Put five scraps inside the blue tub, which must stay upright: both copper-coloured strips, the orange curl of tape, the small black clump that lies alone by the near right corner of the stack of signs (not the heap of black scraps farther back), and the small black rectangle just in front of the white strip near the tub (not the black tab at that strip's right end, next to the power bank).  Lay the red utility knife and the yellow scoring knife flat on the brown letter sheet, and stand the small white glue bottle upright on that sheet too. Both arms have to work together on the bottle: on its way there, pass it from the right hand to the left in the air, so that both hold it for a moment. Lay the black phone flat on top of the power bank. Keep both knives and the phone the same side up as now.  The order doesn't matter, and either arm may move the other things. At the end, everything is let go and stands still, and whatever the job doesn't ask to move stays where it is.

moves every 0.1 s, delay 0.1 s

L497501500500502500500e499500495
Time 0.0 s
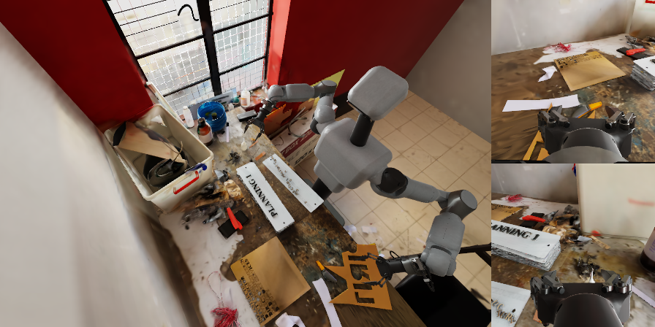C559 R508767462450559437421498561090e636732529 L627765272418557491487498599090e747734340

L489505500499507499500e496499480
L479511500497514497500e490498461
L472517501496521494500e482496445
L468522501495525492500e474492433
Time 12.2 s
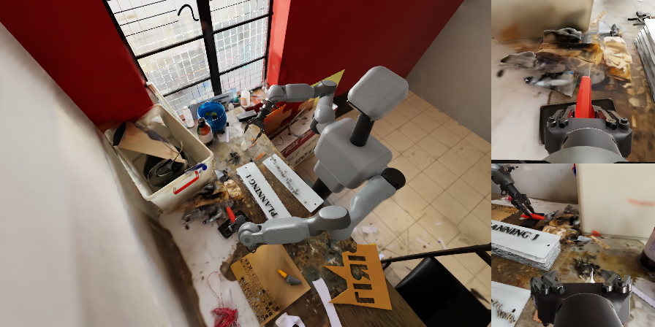C559 R508767462450559437421498561090e636732529 L485792340468581549583500555033e592704308

L500483500e505499494
L499482501
L501485501
L500490499
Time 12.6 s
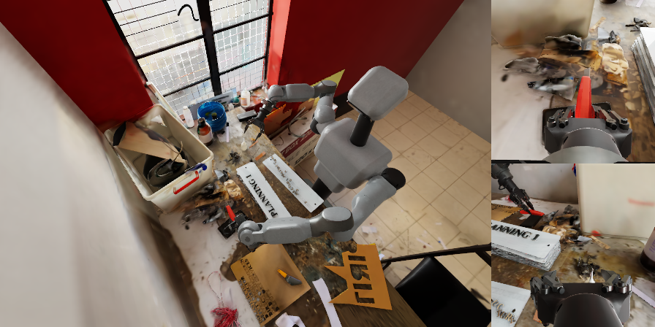C559 R508767462450559437421498561090e636732529 L486786340468581549583500555033e594703307

L500495499
hold
hold
L505499484501500500490e505502493
L519500443502501502490e518505477
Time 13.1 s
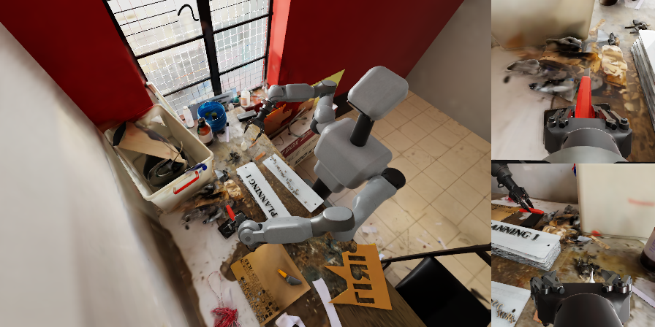C559 R508767462450559437421498561090e636732529 L486784340468581549584500555033e596702305

L541505390502501503490e536510458
L570515355500501501490e550515449
L548512409e532510470
L557514420499500499490e533509474
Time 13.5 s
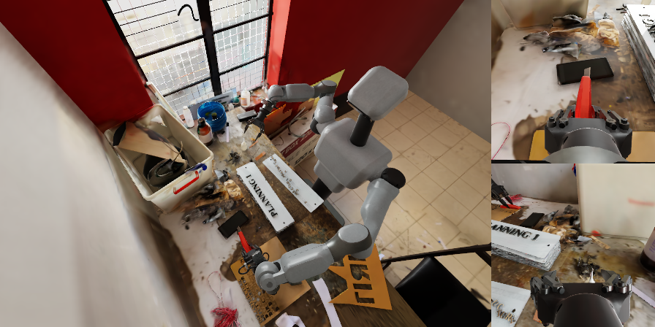C559 R508767462450559437421498561090e636732529 L505787298467579552585501552033e609705291

L576515423499506498490e538509474
L573518415497499497490e538509475
L530508465e516503490
L502501502
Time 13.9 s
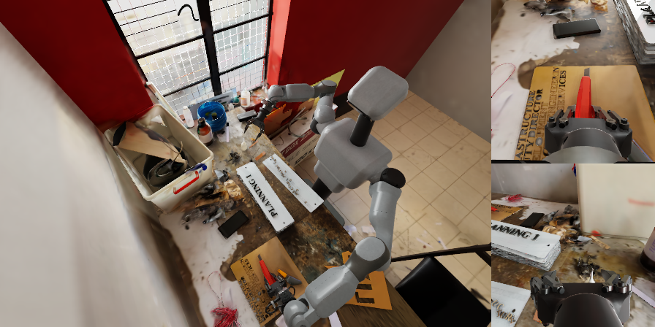C559 R508767462450559437421498561090e636732529 L530792270471581551586500550033e621708282

L499500504
hold
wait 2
L500505501
L500510501
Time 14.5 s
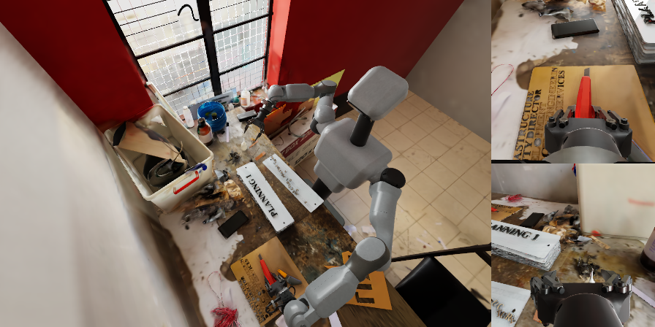C559 R508767462450559437421498561090e636732529 L530792270471581551587500549033e622709282

L501514500
L501511500
L500509499
L500509499
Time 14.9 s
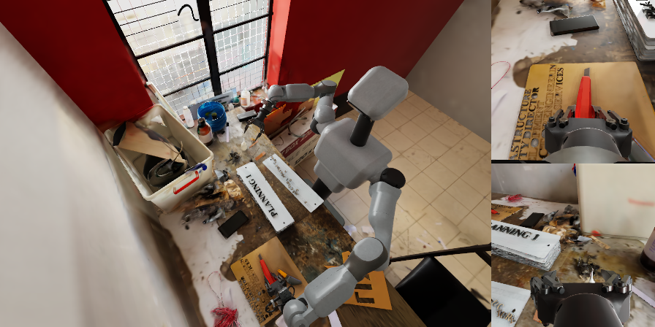C559 R508767462450559437421498561090e636732529 L530796271471581551587500549033e621710282

L500507500
L500503500500500500522
L500501499500500500522
L500501499500500500518
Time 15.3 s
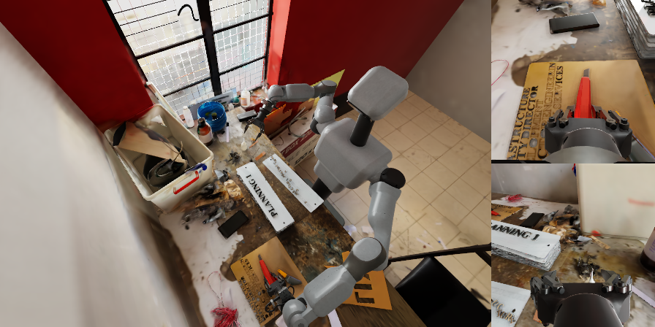C559 R508767462450559437421498561090e636732529 L530798271471581551587500549042e621711282

L500501500500500500506
L501495499e498493502
L502489497e499490501
L503485494
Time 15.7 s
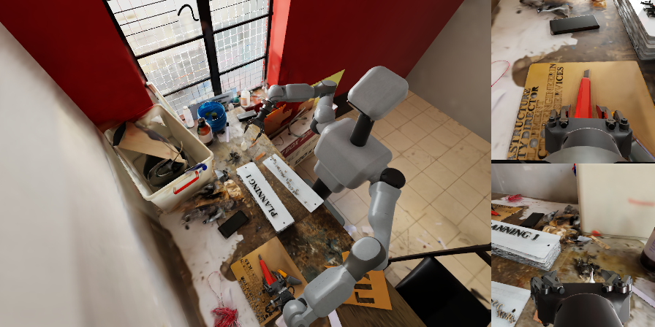C559 R508767462450559437421498561090e636732529 L530796270471581552587500549054e620710282

L502485496
L503486495
L502491496
L501496497
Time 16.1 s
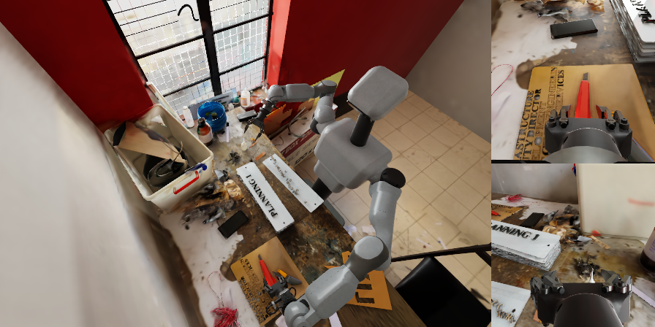C559 R508767462450559437421498561090e636732529 L531791270471581552587500548054e621707282

L501498498
L501498498
L501499498
L501499498
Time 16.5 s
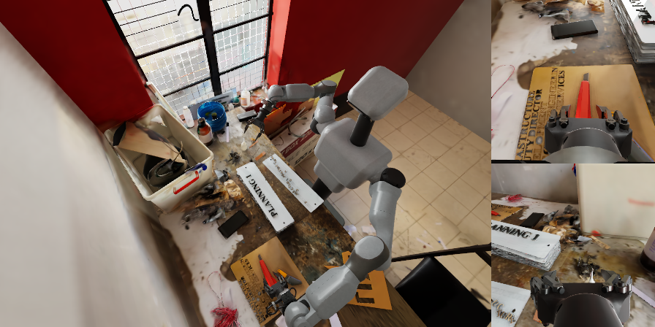C559 R508767462450559437421498561090e634730530 L531791269471581551587500549054e621707282

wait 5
R495516511504498497500e488489506
R487547531512495490500e465471515
R486557536514495487500e457467516
R493532518507497492500e474481509
R499509502502498498500
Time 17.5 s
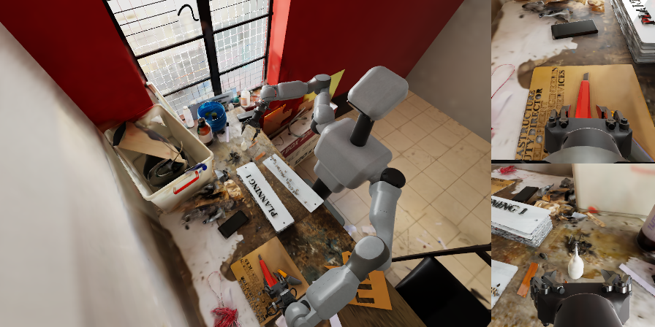C559 R504781472459572443418499557090e626724533 L531791269471581551587500549054e621707282

R501502499
hold
hold
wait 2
R499505496500500500480
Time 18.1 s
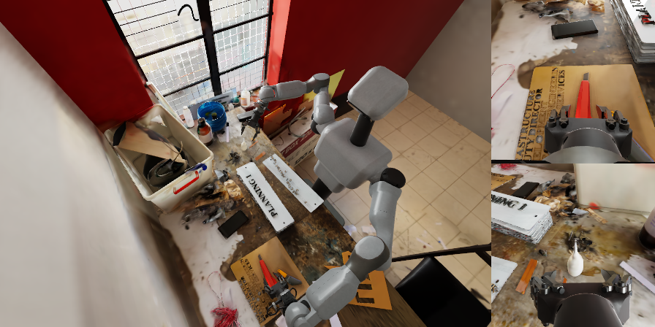C559 R504783472461573444417499556090e624723534 L531791269471581551587500549054e621707282

R498510493500500500480
R498511490500500500486e493489502
R497511490e492485503
R500514491
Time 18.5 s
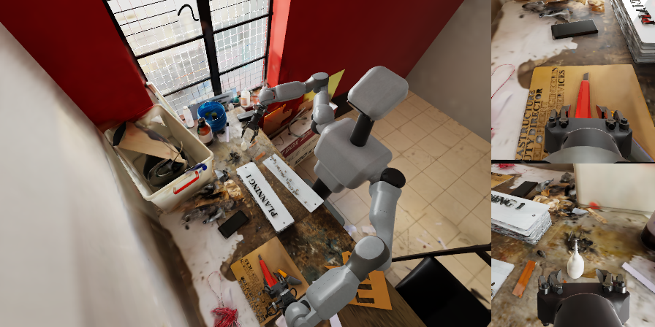C559 R502787469460573444418498557071e622721534 L531791269471581551587500549054e621707282

R498513491
R496511490
R494510489e486490502
R494510490e485487502
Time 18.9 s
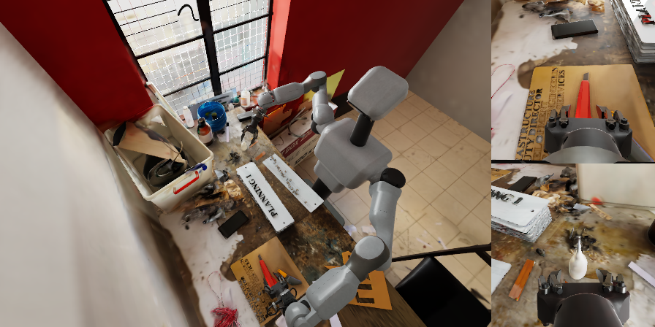C559 R501791466460573444418499557071e619720535 L531791269471581551587500549054e621707282

R496513492
R498508495
R497506495
R495506495e490493501
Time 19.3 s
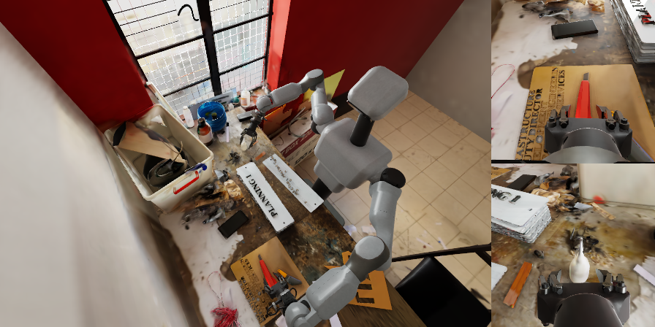C559 R500795464461573444418499557071e615717536 L531791269471581551587500549054e621707282

R497504496499500500460e491492501
R500503499500500499460
R499501501500500500463
R499500501500500500482
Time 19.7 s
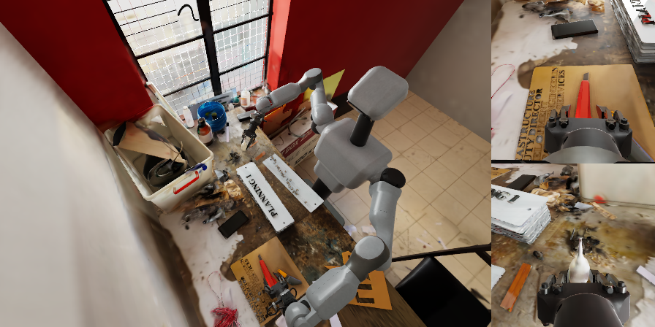C559 R499796462461573443417499556040e613715536 L531791269471581551587500549054e621707282

R499500501500500500484
R499500501500500500484
R500500500500500500484
R500496500
R500491500
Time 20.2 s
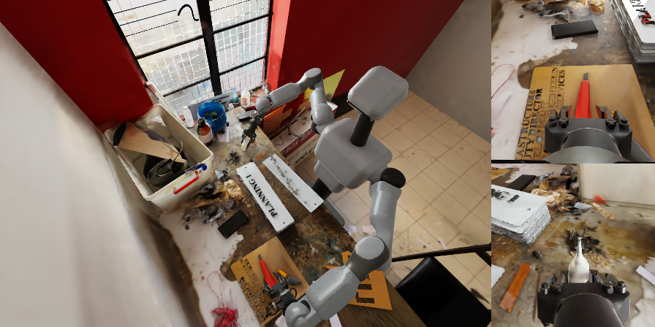C559 R499796462461573444417499556039e613715536 L531791269471581551587500549054e621707282

R500487500
R500485500
R500484500e501487500
R499484500e500484499
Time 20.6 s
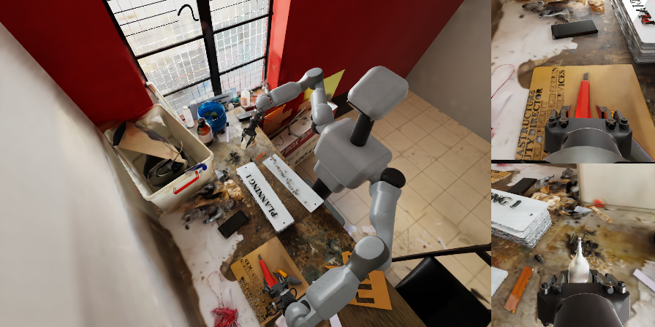C559 R499790462461572443417500557039e614714536 L531791269471581551587500549054e621707282

R500485502
R500485501
R500484500
R500490500e500489499
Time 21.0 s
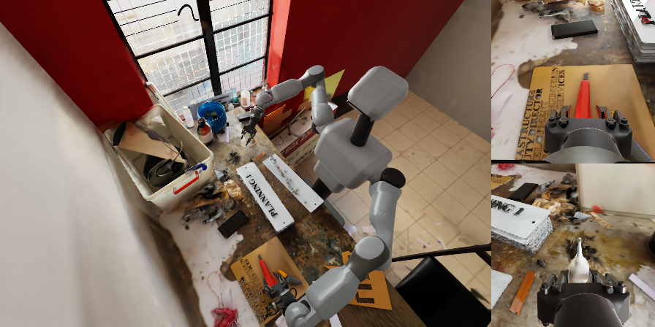C559 R499785462461573444417500556039e614710536 L531791269471581551587500549054e621707282

R500496500e499490499
hold
hold
hold
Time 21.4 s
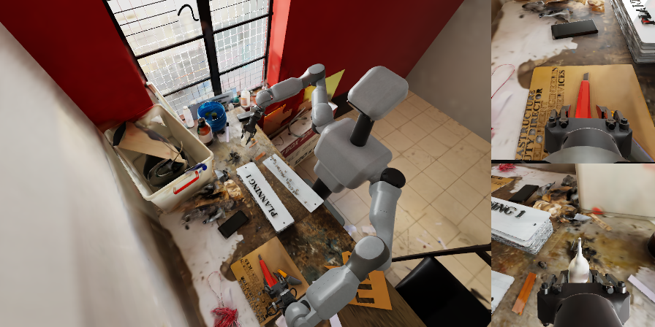C559 R499784462461573443417500556039e613708535 L531791269471581551587500549054e621707282

hold
R498498495e497501500
R492496481497499501490e489505501
R486492460493498502490e477511502
R482488441490497502490e465515501
R481482423488495502490e454518499
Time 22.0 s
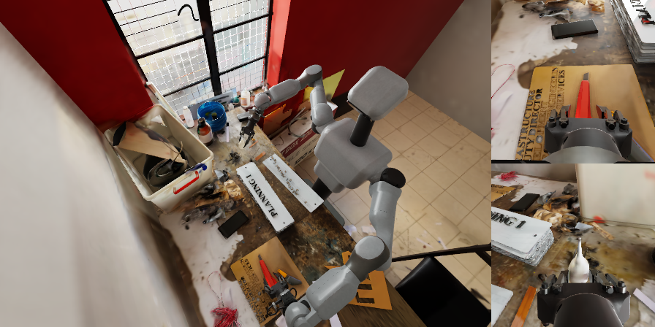C559 R493780450460567438417502556039e605711535 L531791269471581551587500549054e621707282

R483477408487494502490e443519495
R488472397487493501490e435518490
R497468390488491500490e428514483
R507465387490490499490e424508475
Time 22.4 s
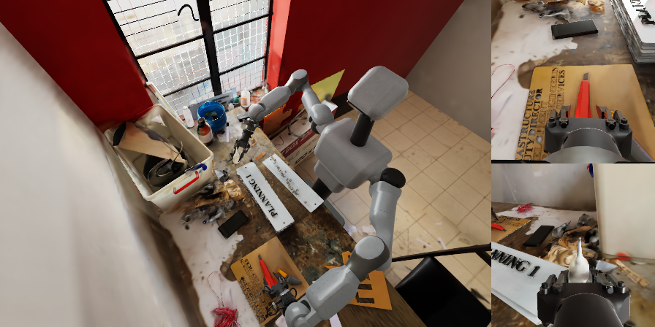C559 R487771418462555426415510551039e586717533 L531791269471581551587500549054e621707282

R518465387492490498490e423501467
R530467391495490497490e425493460
R540472399499489498490e429485453
R549479409503489498490e435476447
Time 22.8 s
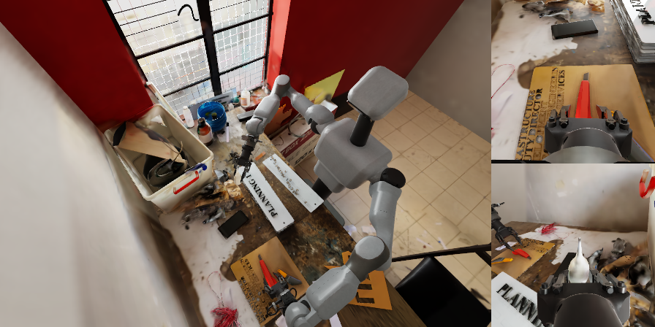C559 R495757371473549417410519540039e555715518 L531791269471581551587500549054e621707282

R553484421507490500490e443467444
R554489435510490502490e453462442
R554498449512491503490e463459443
R548503462513493505490e473458446
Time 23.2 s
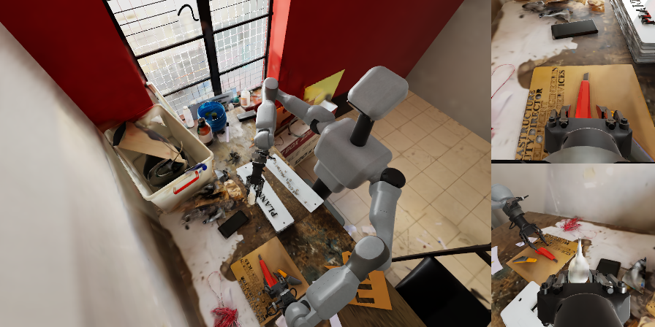C559 R514754346482559421407515533039e536703497 L531791269471581551587500549054e621707282

R542507474513494506490e482459450
R535508484513495506490e489463457
R526508491511496505490e494469465
R518506494508497505490e498476474
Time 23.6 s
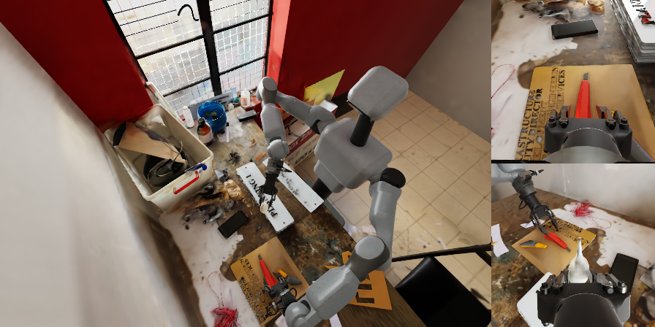C559 R528757338482570431405504530039e530690481 L531791269471581551587500549054e621707282

R510504498505498504490e499485484
R505502499502499502490e500493493
hold
hold
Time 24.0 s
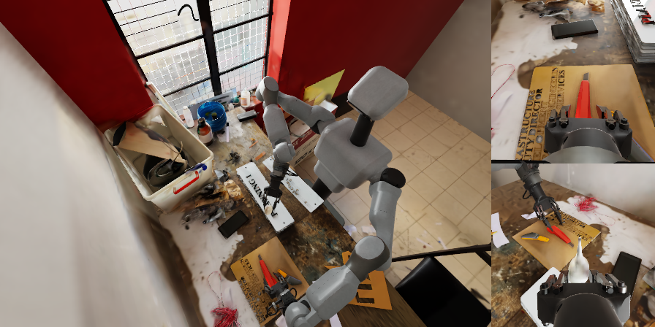C559 R530758338480572434404499528039e529685476 L531791269471581551587500549054e621707282

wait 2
L499499503501499500500e501499499
L497493509503498502500e506496497
L493485519506498504500e513492494
L491477530508497506500e519488492
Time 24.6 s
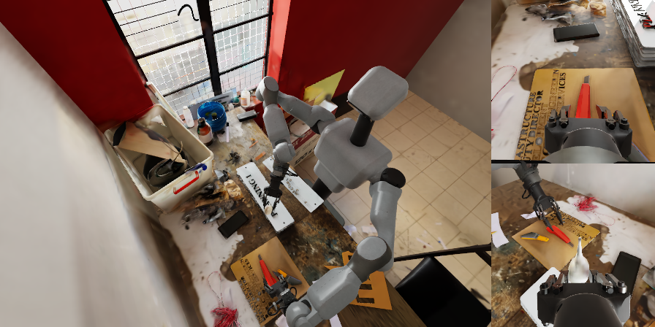C559 R530759338480573434404499528039e529685476 L530789271468579553586500551054e624705281

L489469540510497507500e526485490
L493461548512497507500e531484490
L494454555512497508500e535484490
L499449561512498508500e539484491
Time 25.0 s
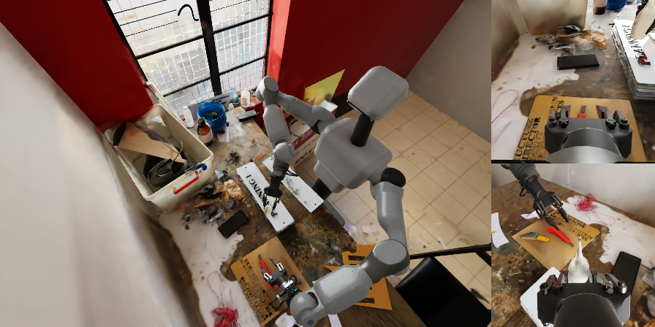C559 R530759338480573434404499528039e529685476 L526775285457567561582501557054e634700277

L504446566512499508500e539486493
L511446567511500507500e540488494
L517448565509501506500e539491496
L520452562507502505500e535493497
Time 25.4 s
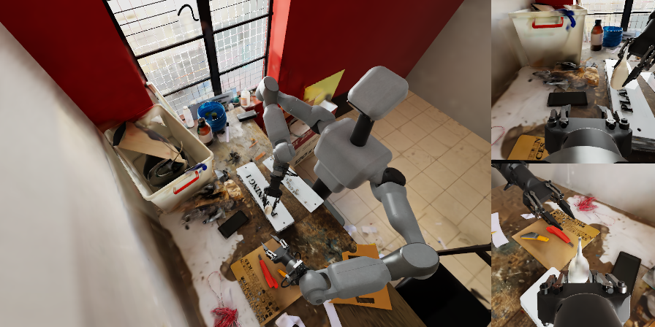C559 R530759338480573434404499528039e529685476 L527754309448552568579500561054e650695274

L522459557506502504500e531496499
L522467548504502503500e527498499
L520477536503502502500e520499500
L513486523502502502500e512499500
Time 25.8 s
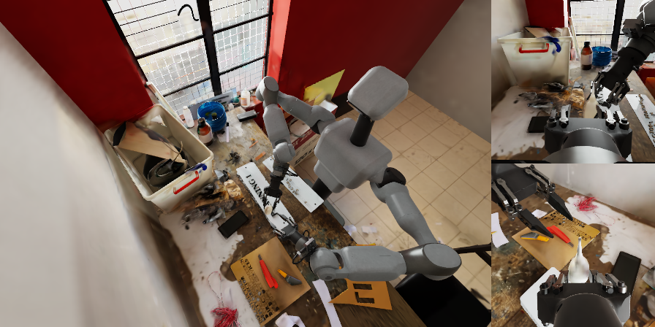C559 R530759338480573434404499528039e529685476 L535738329446544572580499560054e662693274

L506495510e505500500
L501499504
hold
hold
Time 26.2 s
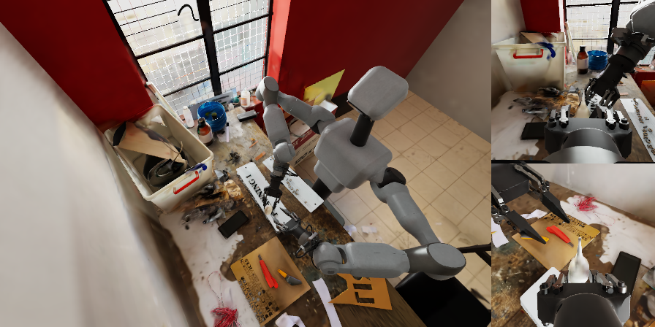C559 R530759338480573434404499528039e529685476 L537736332446542573581499559054e664693274

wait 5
L498503504500500500485
L495505507500500500485
L495505510500500500489
L495504509
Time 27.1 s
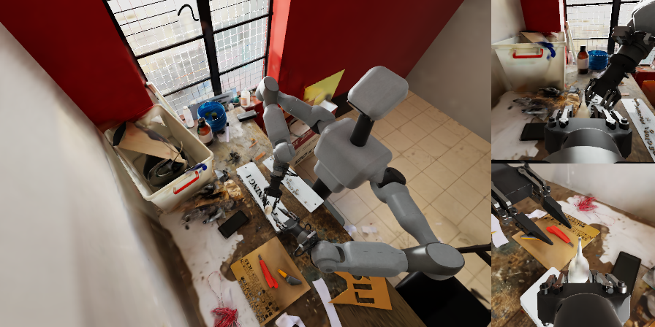C559 R530759338480573434404499528039e529685476 L536737334446542573580500560042e663693274

L496504508
L496504507
L496503506
L496503506
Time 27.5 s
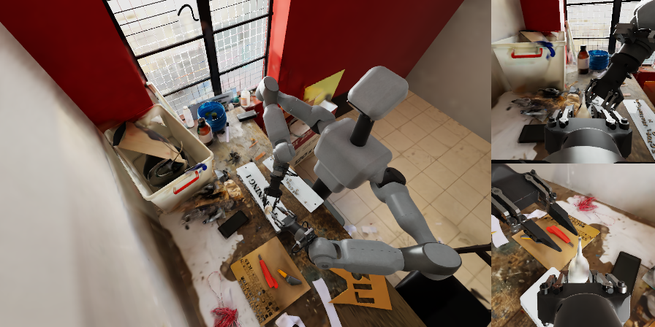C559 R530759338480573434404499528039e529685476 L534739337446542573580500560040e661693274

L497503505
L498502504
L498501503
L498501504
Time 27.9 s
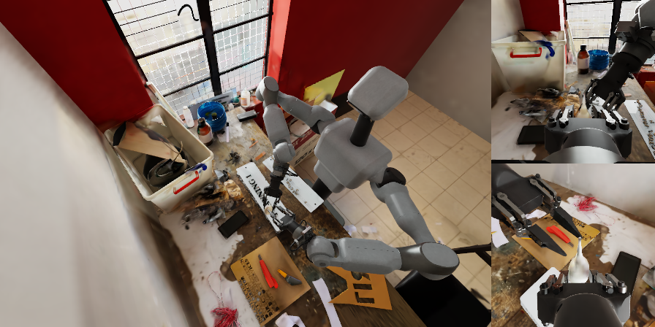C559 R530759338480573434404499528039e529685476 L533740338446542573580500560040e659693274

L498502504
L498503505
L497503505
L497502505
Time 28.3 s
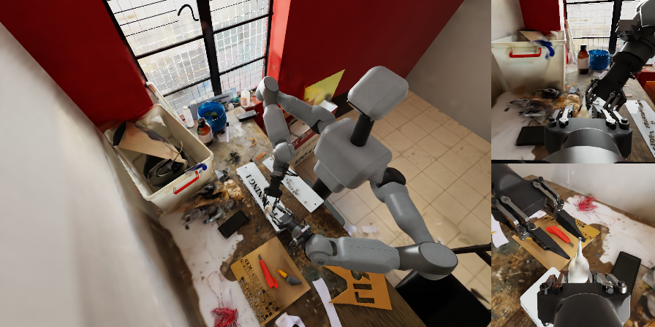C559 R530759338480573434404499528039e529685476 L532740340446542573580500560040e658693274

L497502504
L497502504
L497502504
L498502504
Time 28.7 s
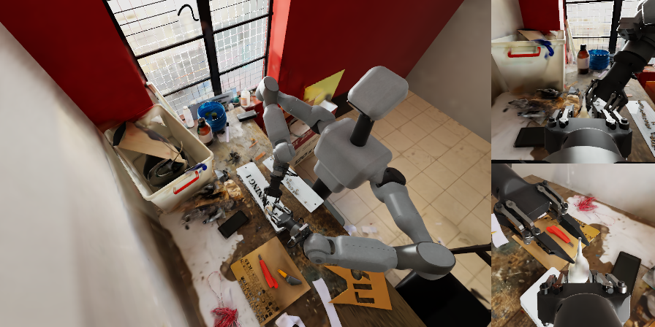C559 R530759338480573434404499528039e529685476 L531741341446542573580500560040e657693274

L499501503
L499501502500501500460
L499500501500501500460
L499500499500500500473
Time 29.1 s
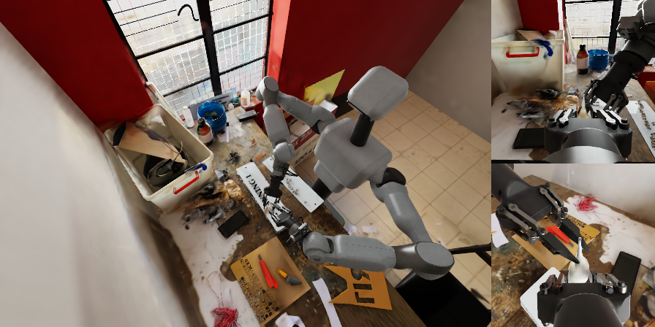C559 R530759338480572434404499528039e529685476 L530742342447542573581500559015e656693274

L500500499500500500485
L500500499500500500486
L500500499500500500486
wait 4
R500499500500500500540
R500499500500500500540
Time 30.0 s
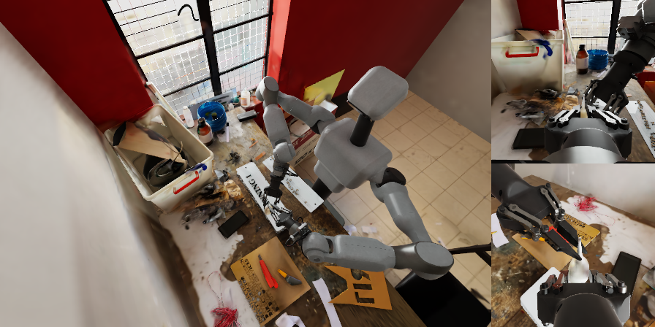C559 R530758338480572434404499528045e530684476 L530742342447542573581499559015e655693274

R500499500500500500540
R500498500500500500524e506486499
R500498500500500500511e506486499
hold
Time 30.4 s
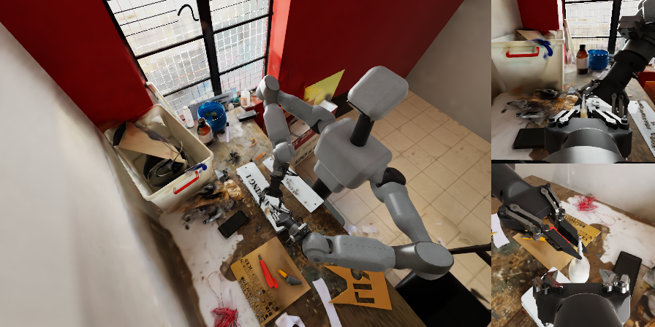C559 R530758338480573434404500529086e530683476 L530742342446542573581499559015e655693274

hold
hold
hold
L488505477501493500490e503504499
L463522415503476501490e509515496
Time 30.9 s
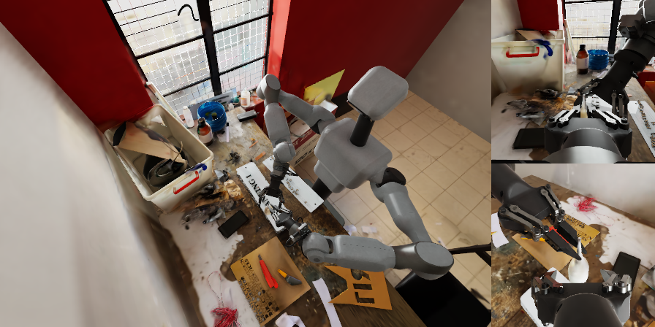C559 R530758338480572434404499529088e531681476 L530742341445542573580500560015e656694274

L452549337503456501490e517527493
L474541379502469499490e513519495
L496550365500467498490e514519496
L508554340498461499490e515521497
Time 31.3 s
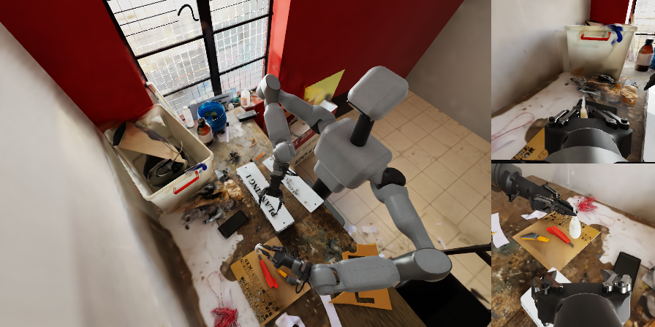C559 R530758338480572434404499528088e531681475 L515756289416538539541498591015e662702272

L518549379498472496490e514516498
L517528435499485497490e507508499
L503504477499494500490e501502500
L504505486499497500490
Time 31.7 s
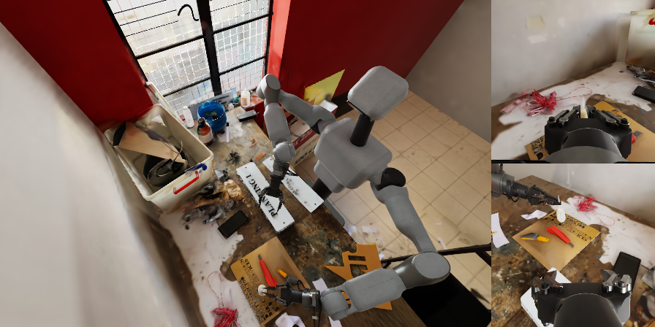C559 R530758338480572434404499528088e531681475 L521771253410542512513499599015e665706271

hold
hold
hold
hold
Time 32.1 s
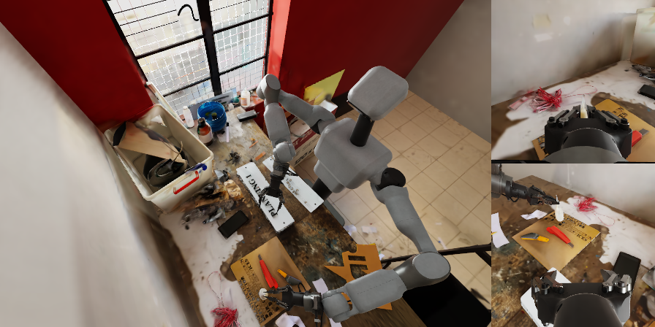C559 R530758338480572434404499528088e531681475 L521772251410542510511500599015e665707271

L499506500
L499512500
L500514500
L500512500
L500510499
